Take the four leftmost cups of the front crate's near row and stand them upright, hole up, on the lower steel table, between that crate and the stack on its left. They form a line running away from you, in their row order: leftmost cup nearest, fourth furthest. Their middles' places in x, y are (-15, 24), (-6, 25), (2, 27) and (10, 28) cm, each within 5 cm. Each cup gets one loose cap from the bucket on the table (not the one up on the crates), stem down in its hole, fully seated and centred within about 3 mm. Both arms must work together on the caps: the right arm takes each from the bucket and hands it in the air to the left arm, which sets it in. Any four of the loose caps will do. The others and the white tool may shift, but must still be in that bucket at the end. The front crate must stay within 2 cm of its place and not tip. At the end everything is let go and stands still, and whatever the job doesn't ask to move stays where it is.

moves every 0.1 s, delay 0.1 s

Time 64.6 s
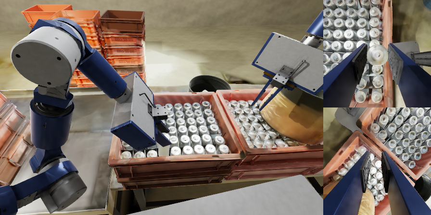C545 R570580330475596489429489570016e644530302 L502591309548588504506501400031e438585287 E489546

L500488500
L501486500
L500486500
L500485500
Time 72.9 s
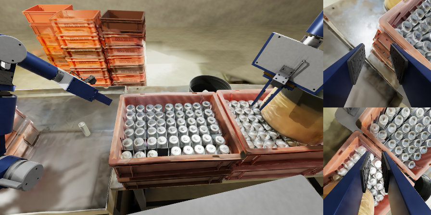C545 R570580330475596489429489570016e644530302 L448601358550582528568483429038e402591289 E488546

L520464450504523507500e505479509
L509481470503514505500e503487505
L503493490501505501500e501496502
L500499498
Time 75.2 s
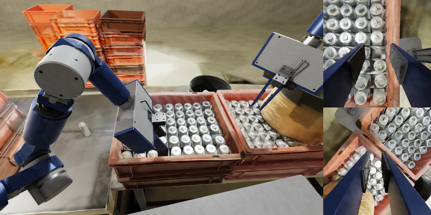C545 R570580330475596489429489570016e644530302 L500600311544590503506501400038e427587290 E489546

L499541497e488529489
L499521497e494515493
L499504499
hold
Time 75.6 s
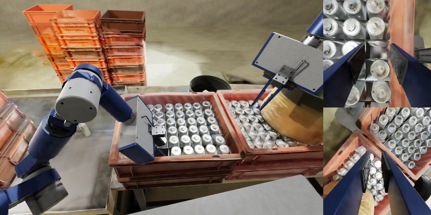C545 R570580330475596489429489570016e644530302 L500612310543590503507500400038e424595287 E489546

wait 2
L501500498500500500495
L502501497500500500495
L502501497500500499495
L501500498
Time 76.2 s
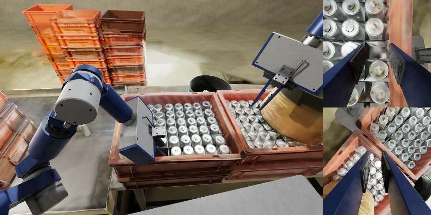C545 R570580330475596489429489570016e644530302 L500612310544590503506501400033e424595287 E489546

L500502499e508505495
L500503500e509506494
L500504500
L500504500
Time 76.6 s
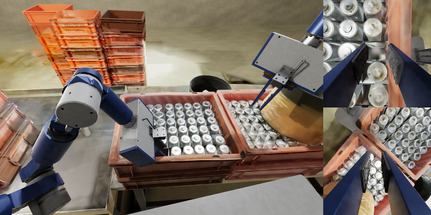C545 R570580330475596489429489570016e644530302 L501613309544590503507500400031e426597285 E489546

L500504500500500501500
L500504500
L500503500e508504495
Le508504495
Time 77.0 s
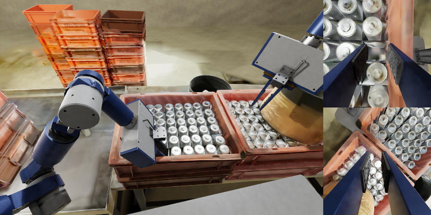C545 R570580330475596489429489570016e644530302 L501614309544590504507501400031e426598285 E489546

hold
hold
hold
L498500500500500500507
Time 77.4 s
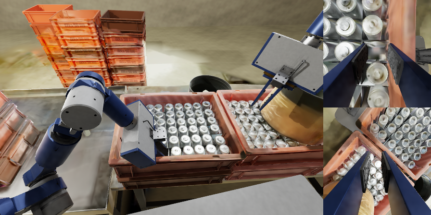C545 R570580330475596489429489570016e644530302 L501615309544590504507501400031e427599283 E489546

L495500499500500500507
L494500499
L495500499
L495501499
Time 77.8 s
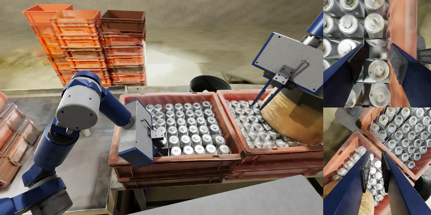C545 R570580330475596489429489570016e644530302 L499614310544590504507501400037e427600283 E489546

L495501499e505504495
L496500499e507504495
L497500499
L496501499
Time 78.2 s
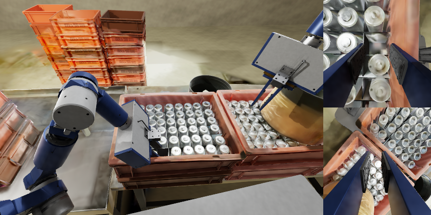C545 R570580330475596489429489570016e644530302 L497615310544590504507501400038e427601282 E489546

L495501499
L495500499
L496500499
L496501499
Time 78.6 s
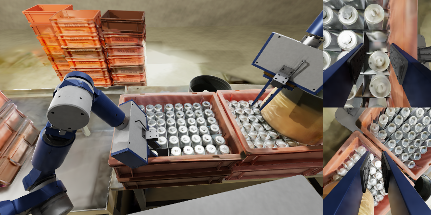C545 R570580330475596489429489570016e644530302 L496615310544590504507501400038e427601282 E489546

L495501499
L497500499e505503496
Le507502497
hold
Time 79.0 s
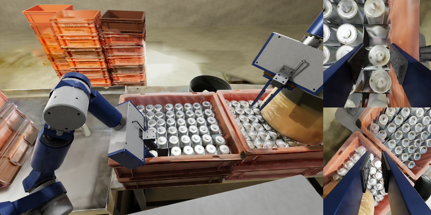C545 R570580330475596489429489570016e644530302 L494615309543590504507501400038e427602281 E489546

hold
hold
L500500499500500500495
L500500499500500500495
L500500500500500500489
